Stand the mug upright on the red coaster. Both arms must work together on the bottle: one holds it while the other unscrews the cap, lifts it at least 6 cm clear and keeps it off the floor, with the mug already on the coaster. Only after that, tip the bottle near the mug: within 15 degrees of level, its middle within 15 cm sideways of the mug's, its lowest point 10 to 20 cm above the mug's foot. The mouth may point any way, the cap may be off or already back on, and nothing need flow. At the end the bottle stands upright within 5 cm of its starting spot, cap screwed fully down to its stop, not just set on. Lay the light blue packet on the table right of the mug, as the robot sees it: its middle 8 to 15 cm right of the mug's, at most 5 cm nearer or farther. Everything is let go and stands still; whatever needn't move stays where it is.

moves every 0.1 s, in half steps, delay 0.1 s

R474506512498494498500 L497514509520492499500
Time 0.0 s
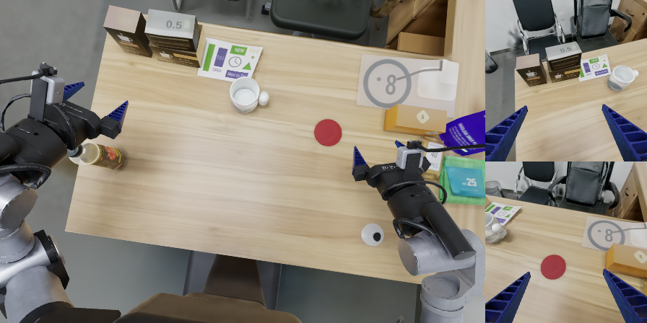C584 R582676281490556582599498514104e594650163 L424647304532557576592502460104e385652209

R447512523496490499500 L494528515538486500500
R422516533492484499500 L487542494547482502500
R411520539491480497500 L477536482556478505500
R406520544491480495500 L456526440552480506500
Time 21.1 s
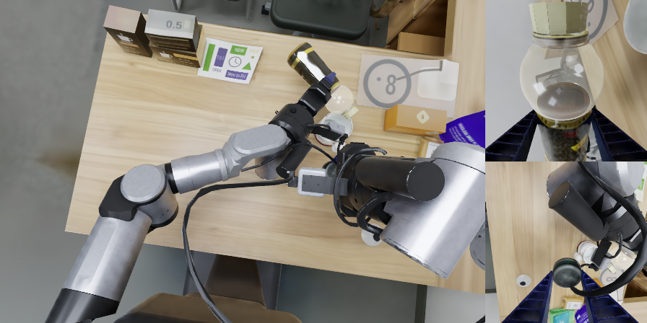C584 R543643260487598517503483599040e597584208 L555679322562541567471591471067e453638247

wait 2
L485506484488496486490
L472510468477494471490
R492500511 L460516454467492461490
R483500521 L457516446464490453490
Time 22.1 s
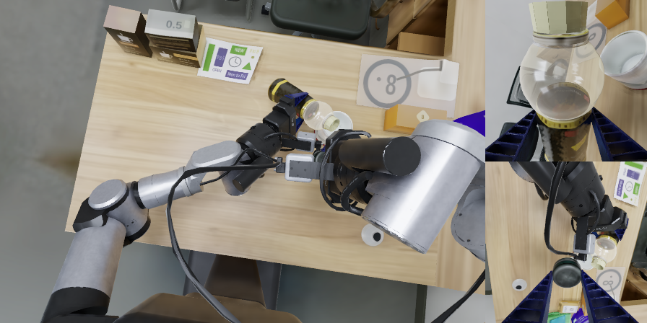C584 R538643266487598517503483599040e593584214 L542684309572534560513579440067e432654239

R468498542 L455512447462490452490
R470500537 L451516449462490454490
R475500533e469488521 L453514451464490455490
R479500530e472486517 L454514455467490459490
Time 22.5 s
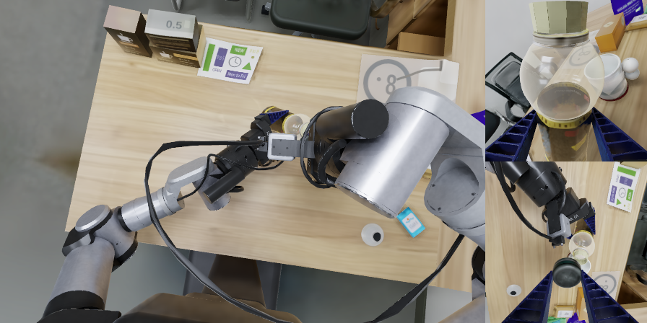C584 R530643274487598517503484599040e585585222 L532688296579524557542546422067e420665223

R484498525 L464510463474492468490
R483500521 L473506474480494475490
R492500511 L488500488489496486490
R499500504 L495496497
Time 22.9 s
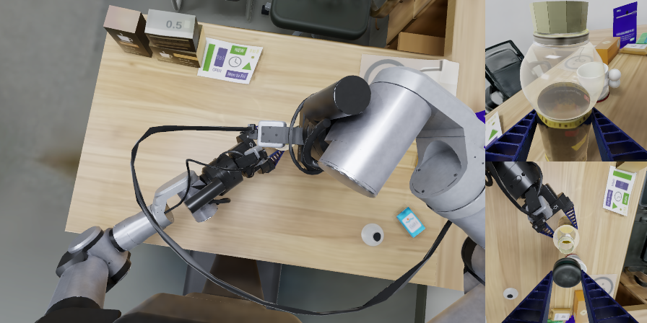C584 R527643279487598517503484599040e581583225 L525690289580517557553522418067e415670212

L502492500
L502494500
L500496502
hold
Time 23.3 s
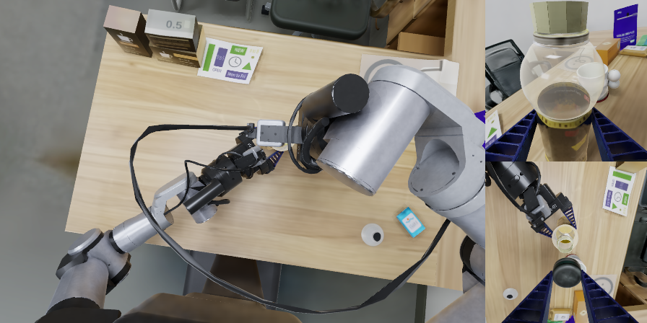C584 R527643279487598517503484599040e580583226 L525690289580517558554521419067e414670211

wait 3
R497524505
R493550509
R491568506
R489570506
R491560506
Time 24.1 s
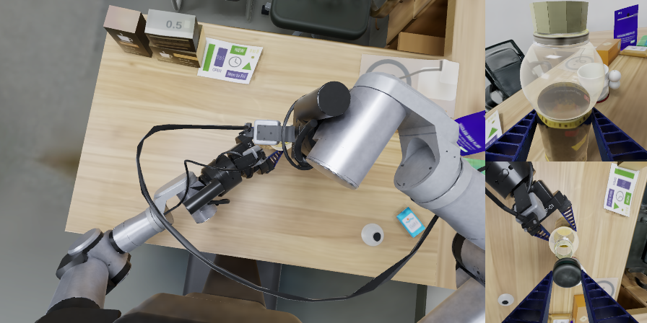C584 R526652282487598518504483598040e580587227 L525690289580517558554521419067e415670211

R494550503
R494536503
R496530501
R496524503
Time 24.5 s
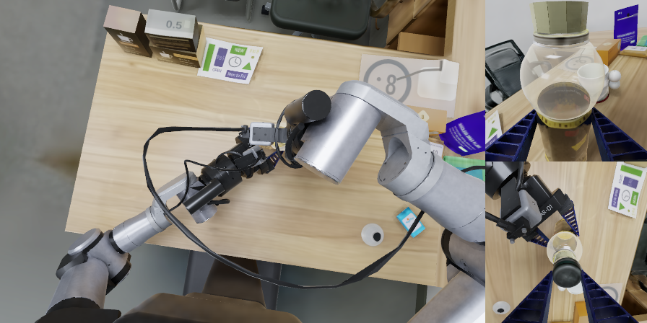C584 R524661283487598517503483599040e579591229 L525690289580517558554521419067e415670211

R498522502
R500512502499524504490
R500506502495546509490
R500506502490570512490e495516507
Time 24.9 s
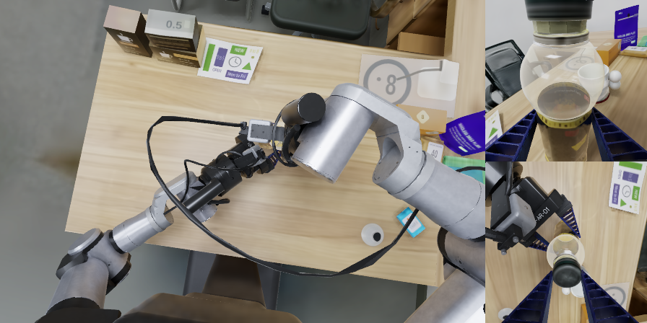C584 R524664283487598518515484598040e579593230 L525690290580517558554521419067e415670211

R500508500486590516490e493520509
R500510500487596518490
R500512500486594516490
R498508502486594516490
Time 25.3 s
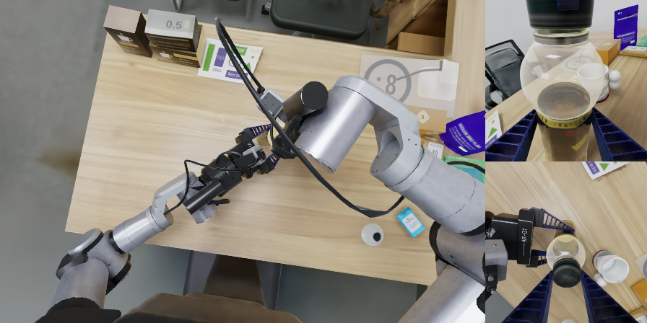C584 R524665283487598518573497568040e578595231 L525690289580516558554521419067e415670211

R498504500487594518490
R498504498487594518490e508518499
R498504498487594518490e510520498
R498502498487594518490
